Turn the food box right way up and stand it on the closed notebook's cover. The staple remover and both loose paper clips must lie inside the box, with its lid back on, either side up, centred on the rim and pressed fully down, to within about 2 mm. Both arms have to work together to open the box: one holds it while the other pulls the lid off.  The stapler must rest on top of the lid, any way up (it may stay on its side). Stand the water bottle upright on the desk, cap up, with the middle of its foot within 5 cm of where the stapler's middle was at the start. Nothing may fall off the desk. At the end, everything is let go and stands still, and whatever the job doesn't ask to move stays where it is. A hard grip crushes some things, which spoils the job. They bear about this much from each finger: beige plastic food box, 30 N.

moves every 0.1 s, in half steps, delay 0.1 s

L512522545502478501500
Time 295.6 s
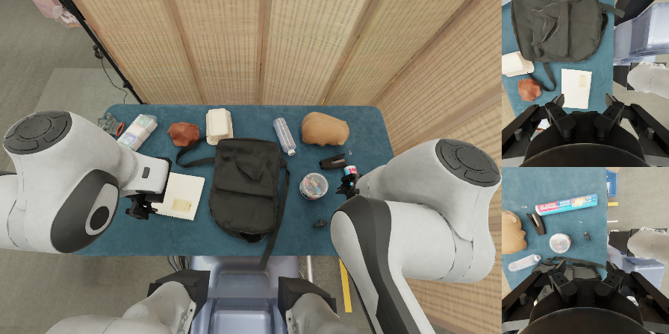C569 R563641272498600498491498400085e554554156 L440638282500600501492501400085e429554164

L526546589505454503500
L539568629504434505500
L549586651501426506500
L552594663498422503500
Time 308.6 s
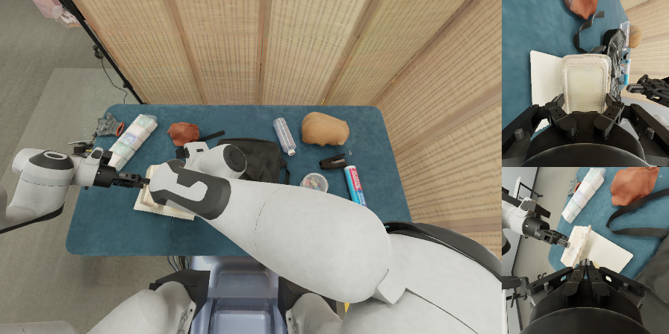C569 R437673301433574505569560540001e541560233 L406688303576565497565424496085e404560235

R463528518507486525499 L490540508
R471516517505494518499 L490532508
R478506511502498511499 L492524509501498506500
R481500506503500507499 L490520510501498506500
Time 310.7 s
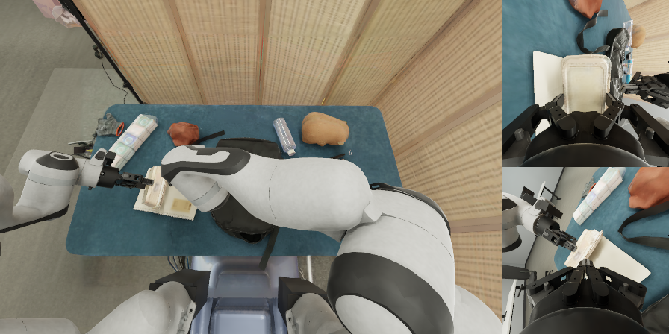C569 R430679303424565503558566548001e546571248 L406692303575566498566425496085e403561237

R484516501 L492514501
R486518502 L492514501
R485520504 L492514501
R485522504 L492514501
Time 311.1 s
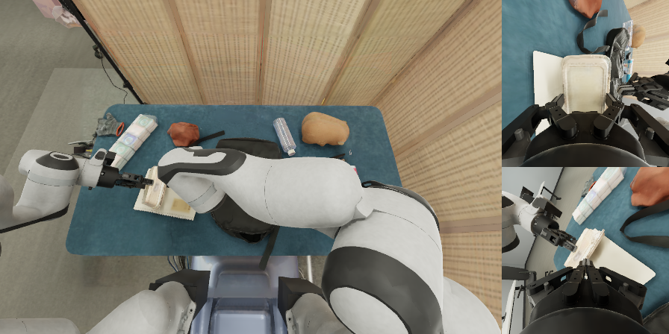C569 R428680302424565503558566547001e545573249 L406692303575566498566425496085e403561237

R485522504 L492514501
R484524506 L492514501
R485522504 L492514501
R484522506 L492514501
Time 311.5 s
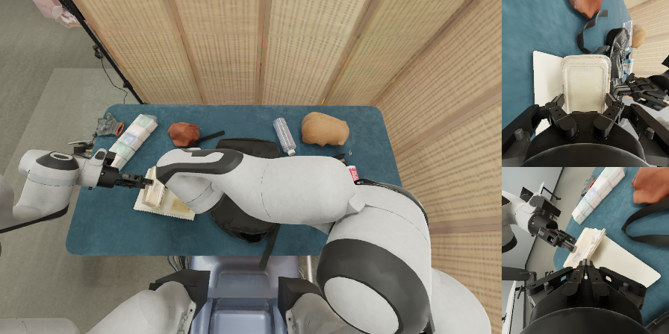C569 R426682302424564503558567547001e544575251 L406692303575566498566425496085e403561237

R484520506 L492514501
R485518507 L492514501
R485520507 L492514501
R485520507 L492514501
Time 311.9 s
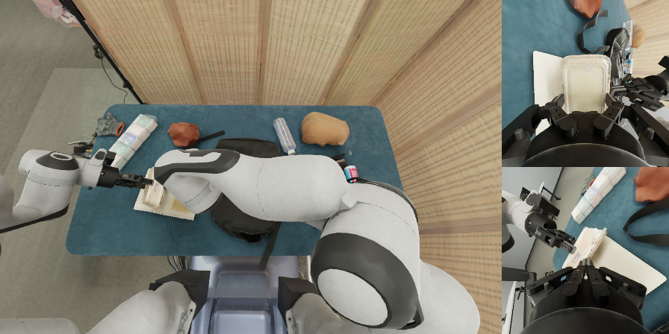C569 R424684302424564503558567547001e542577252 L406692303575566498566425496085e403561237

R485520507 L492514501
R488516506 L492514501
R491514506 L492514501
R495514504 L493514500
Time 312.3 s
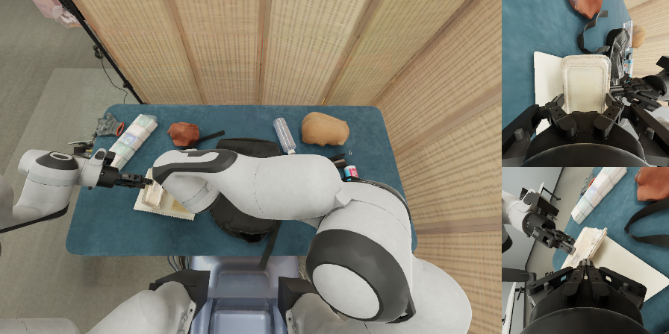C569 R423685303423564503558567546001e541578253 L406692304575566498566425496085e403561237

R495512504 L494514498
R495512504 L494514498
R495512504 L494514498
R496512502 L496514499
R500500500500500500499 L498514496
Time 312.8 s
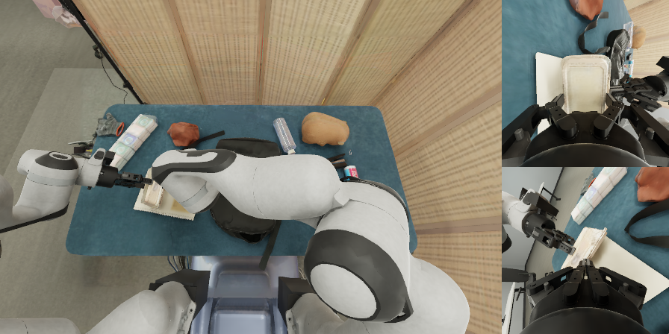C569 R423685303424564503558567547001e541578253 L405692304575566498566425496085e403561237

R500500500 L499514494
L499514494
L499514494
R497504500 L501514496
R493510500 L499514494
R490514500 L499514494
R486518500 L499514494
R486518500 L501514496
R488518499 L502514494
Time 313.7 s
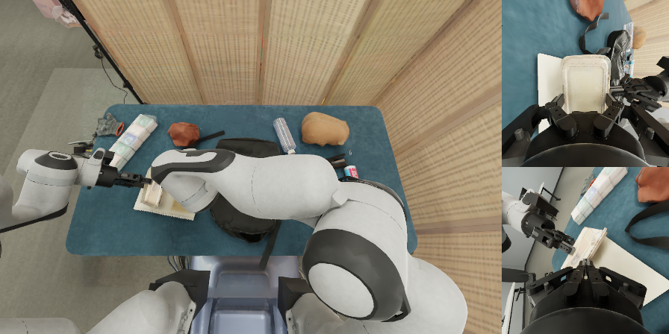C569 R422685303423564504558567547001e540579253 L405692304575567499567425496085e403561237

R491520499 L505514493
R495520497 L506514492
R498522496 L506514492
R502524497 L506514492
R505528496 L506514492
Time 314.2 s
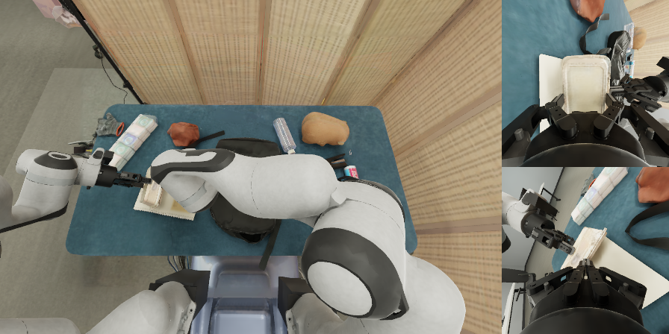C569 R422685304423564504558567547001e540579254 L404692305574567499567426496085e403561237

R508530496 L506514492
R512534496 L506514492
R515536496 L506514492
R518540495 L506514492
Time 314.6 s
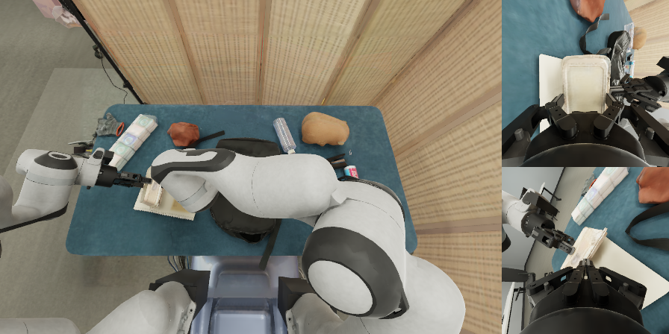C569 R422685304423564504558566548001e541579254 L404692305574567499567426496085e403561237

R522544496 L506514492
R525548496 L506514492
R525548493 L505514489
R520542492 L508514489
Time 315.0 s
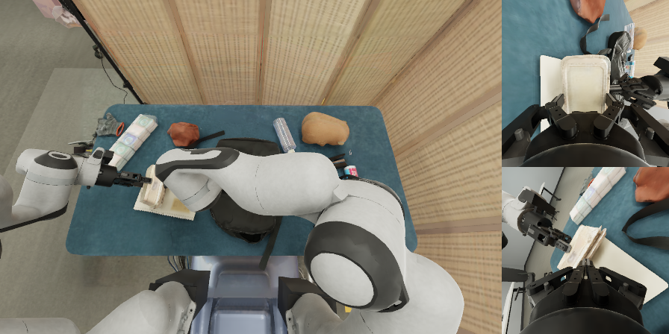C569 R424688304423564504558566548001e542581255 L404692305574567500567426496085e403561237

R517536490 L509514487
R516532487 L510514485
R516528484 L512514486
R516526484 L512514486
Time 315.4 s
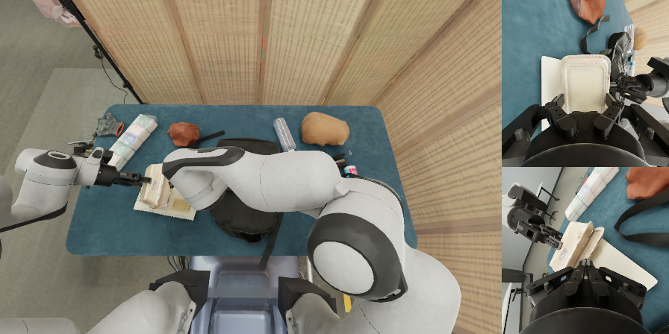C569 R427692305424565505559566547001e544583257 L404692305574568500567426496085e403561237

R515522481 L512516486
R515518481 L513516485495502497500
R515516481 L513516485495502497500
R517514483 L515516486495502497500
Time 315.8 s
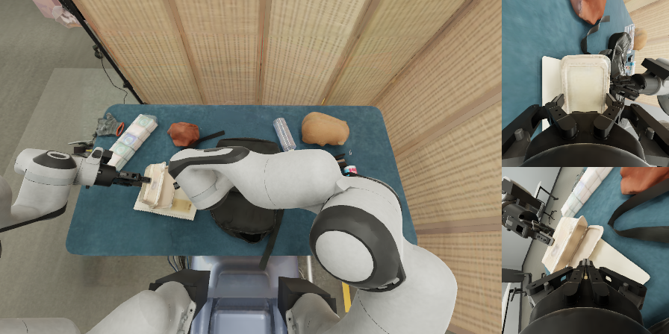C569 R430696305424565505559565547001e546586259 L403692305574568500568426496085e403561237

R520512482 L515514486495502497500
R524496483 L515514486495502497500
R530482485 L515514486
R524476487 L512512486
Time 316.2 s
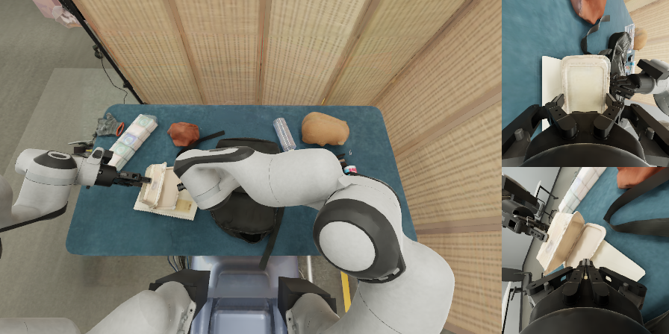C569 R432699304424565504559566547001e548588261 L404692305574568500567426496085e403561237

R518476488 L512512486
R515480486 L512512486
R511482484 L512512486
R511482484 L512512486
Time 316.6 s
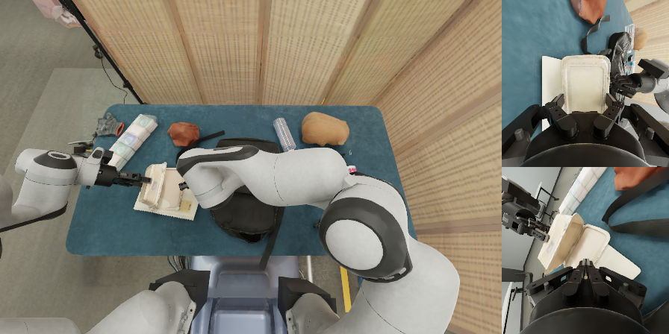C569 R433698305424564504559566546001e550588261 L404692305574568500567426496085e403561237

R513482485 L512512486
R512484489 L512512486
R510488492 L512512486
R506492495 L512512486
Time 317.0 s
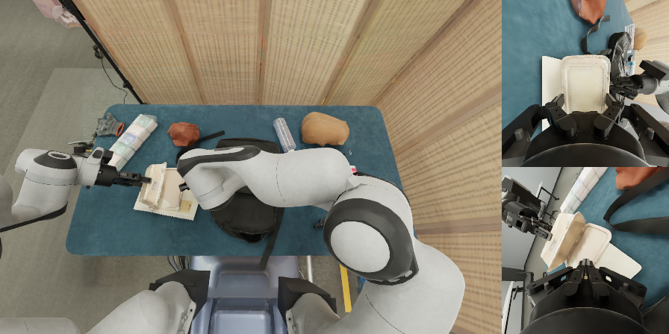C569 R434697303424564504558567547001e551586260 L404692305574568500567426496085e403561237

R502496497 L512512486
L512512486
L512512486
R497502500 L512512486
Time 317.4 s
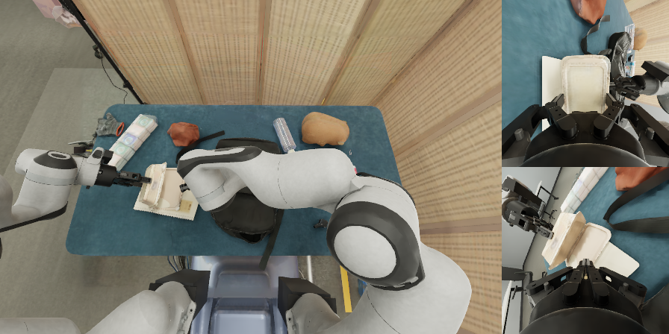C569 R435696303424565504559566547001e551585259 L404692305574568500567426496085e403561237

R496502502 L512512486
L512512486
R498502503 L512512486
R498502503 L512512486
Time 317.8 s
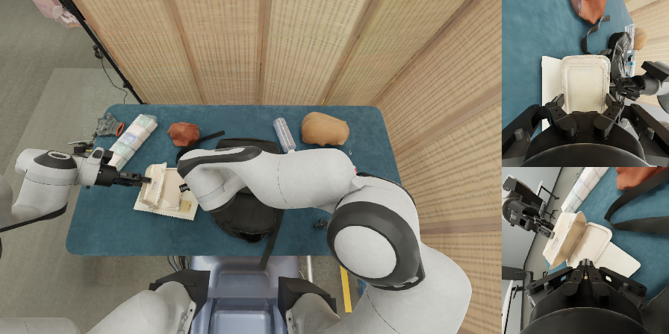C569 R435696302424565503558566547001e551585259 L404692305574568500567426496085e403561237

R498502503 L512512486
R498504503 L512512486
R498504503 L512512486
R498504503 L512512486
R498502503 L512512486
R498502503 L512512486
R498502503 L512512486
R496502502 L512512486
L512512486
L512512486
L512512486
L512512486
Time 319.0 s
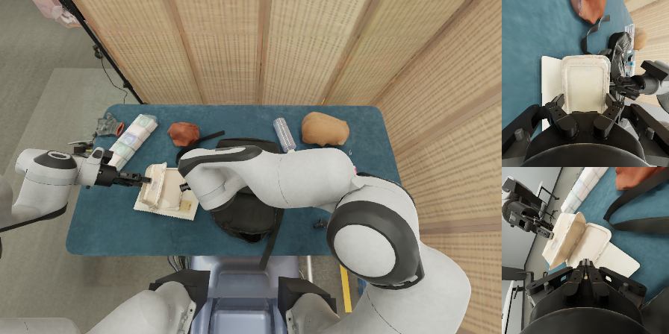C569 R435696303423564503558567547001e551585260 L404692305574567500567426496085e403561237

L512512486
L512512486
L512512486
L512512486
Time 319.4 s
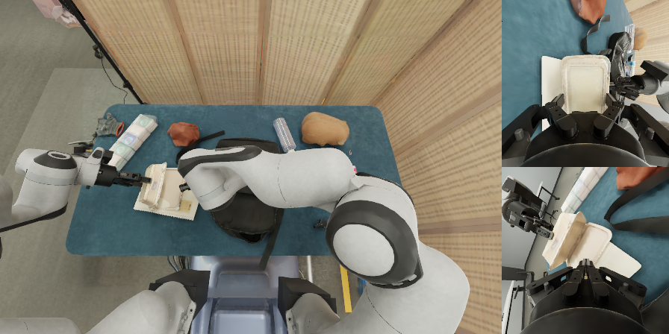C569 R435696303423564503558567547001e551585259 L404692305574567500567426496085e403561237

L512512486
L512512486
R519474501 L505486486
R534446500 L498458486
R562424492494512481499 L481428482494502501500
R585410479488524465499 L467400477495502507500
R594422463484528450499 L438394457494500523500
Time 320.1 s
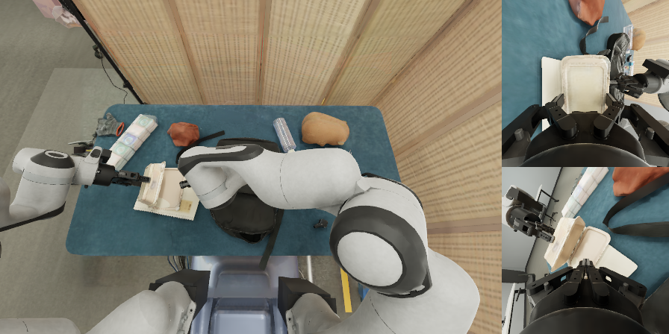C569 R437692305424565505561567542001e550580255 L402689306574567500567426495085e403560236

R587434456487526449499 L449414455495500521500
R582444452487528449499 L437422439494500530500
R577454456488528455499 L465448442492500521500
R582464459485530455499 L453464428492498533500
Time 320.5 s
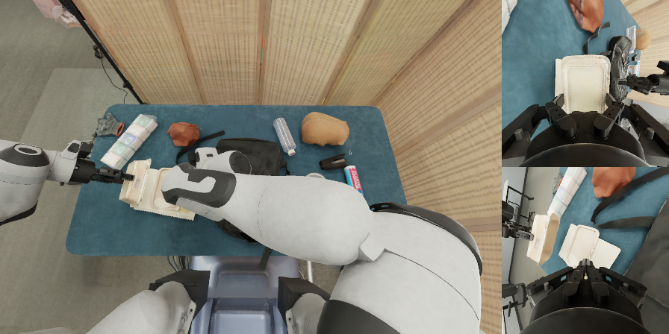C569 R445683302441580508578555529001e541563237 L392679304566575501575434494085e408556229

R581472464485530458499 L467478438492498526500
R586474465482534456499 L449482430494496537500
R579476467484532460499 L463484440495496528500
R605470458481540450499 L446480431495496538500
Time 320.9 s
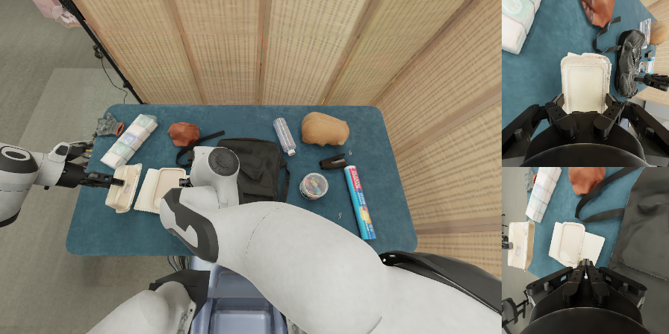C569 R452678299460591509591539513001e537556223 L384676298555584500583445495085e412552224

R629464451477548442499 L431478420496496548500
R665466442478554444540 L414476411494496557500
R689468439482554449540 L409472403497494561500
R704482435488548465540 L410470401497494561500
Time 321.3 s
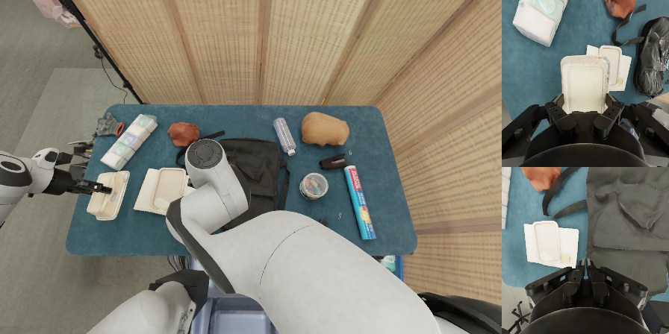C569 R468675294486599503598514489008e540552214 L372676291534594500594466495085e416550218

R712496430493540475540 L414472403498494559500
R716508428496538485539 L428476411499494550500
R718512425497536491531 L441480420499494543500
R716514424497542493523 L467484438499494529500
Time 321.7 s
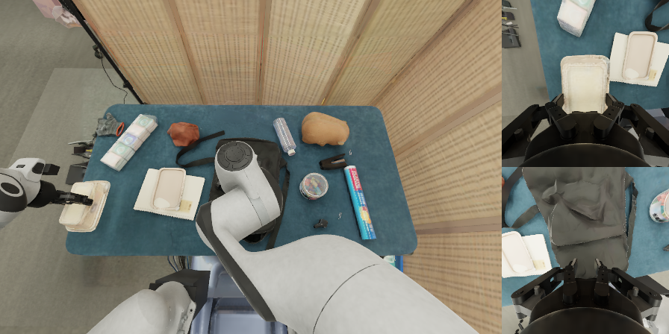C569 R496674288498600499595501468042e547548203 L357673282507600501600493496085e422547210

R709512424498548496514 L488488455497494518500
R703512425498556496506 L501490467498496510500
R698512426495564497500 L504490473497496508500
R695512426493572495500 L503492475498496506500
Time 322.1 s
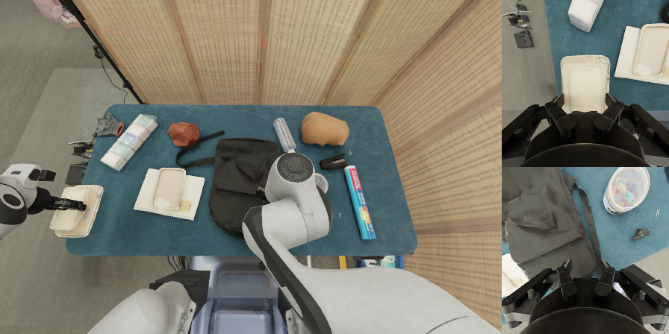C569 R526677280499600495584498446060e555546191 L354672278499600501600501497085e425547207

R695514426492578494500 L504492476498496506500
R678522429489574495500 L503492478497496505500
R662530432489568495500 L504492483
R626550441491550496500 L504494491
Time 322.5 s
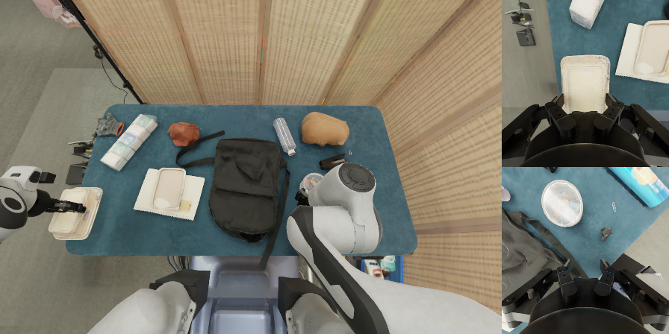C569 R554679273497600492558495419060e558546184 L354672276497600500600503498085e426546205

R599568449492534494500 L504498498
R564574464496520495500
R541576473496510495500
R524556480498504496500
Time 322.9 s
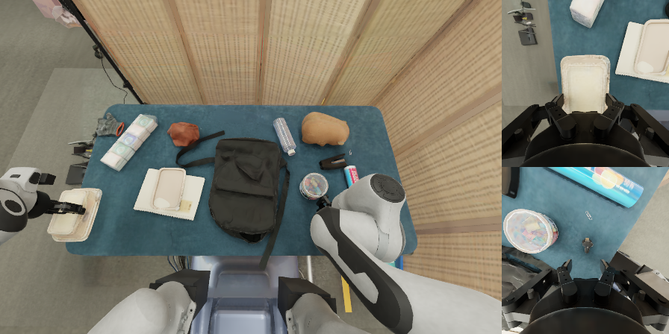C569 R568686268496599489542492410060e559546186 L354671275496600500600504499085e428546204

R516538484
R511520488
R510512490
R510508490
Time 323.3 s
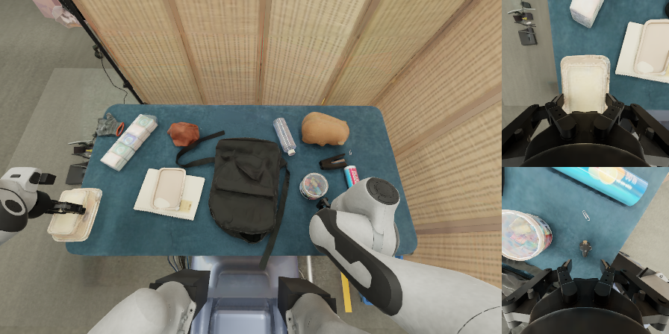C569 R570691267496599488541491409060e559546192 L354671275496600500600504499085e428546204

R510506490
R508508489
R505506489
R503504492
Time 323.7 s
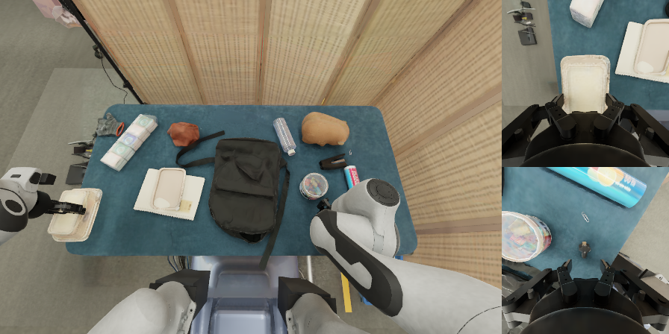C569 R571692267497599489541491409060e559546192 L354671275496600500600504499085e428546204

R501502496
L496498502
L496498502
L496498502
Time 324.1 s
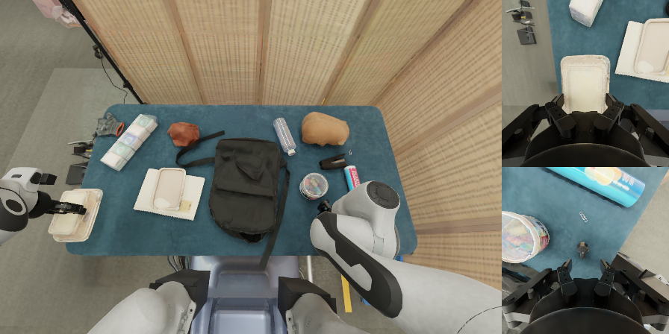C569 R571692266497599489541491409060e559546192 L354672275497600500600503499085e427546204

hold
hold
hold
hold
